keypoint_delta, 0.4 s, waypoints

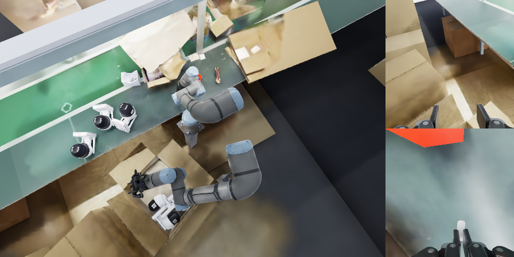R -127 1343 666, -42 91 -4, 8 0 -100, 8. L -363 1114 -53, -80 56 -23, -19 12 97, 49. Camera 1419, 0 96 26, 100 0 0

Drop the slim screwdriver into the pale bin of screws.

R514470452501500492499500508 L500500499501501496500502505
